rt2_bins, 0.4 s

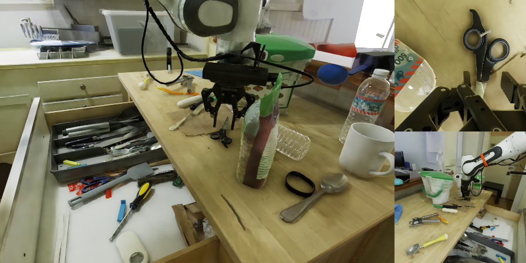R 630 -243 26, -2 1 -100, -60 80 2, 44. Camera 190 -602 307, 60 64 -48, 74 -67 5

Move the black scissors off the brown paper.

0 128 128 121 128 128 128 128
